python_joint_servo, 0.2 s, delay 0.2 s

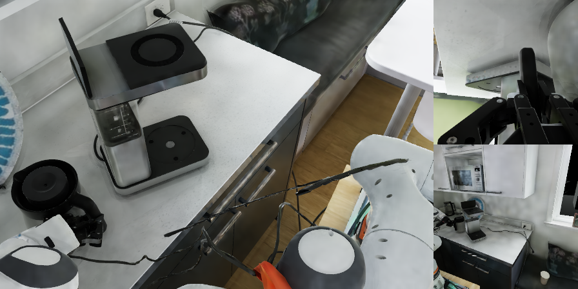R joints -90 -81 97 -74 27 88 94, 550 317 288, 14 -77 -62, 97 22 -5, 18. Camera 96 567 1057, 33 -56 -76, -86 -51 0
arm.servo_j([-1.576, -1.413, 1.698, -1.286, 0.480, 1.533, 1.639])
arm.gripper.move(0.018)

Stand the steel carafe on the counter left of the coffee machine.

arm.servo_j([-1.576, -1.410, 1.700, -1.285, 0.478, 1.527, 1.639])
arm.gripper.move(0.004)
